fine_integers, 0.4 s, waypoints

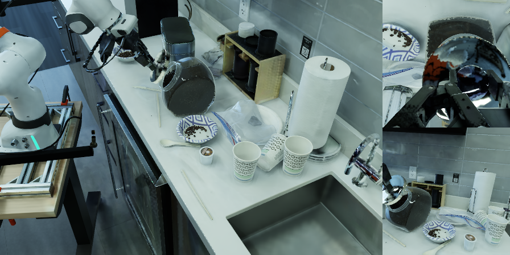R 440 95 211, 58 6 -82, -11 99 0, 43. Camera 506 -1091 921, 5 76 -65, 100 -6 0
44037,9453,21108,-1436,25201,401,4325

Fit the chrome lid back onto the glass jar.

45871,9939,19308,-1721,25159,580,350
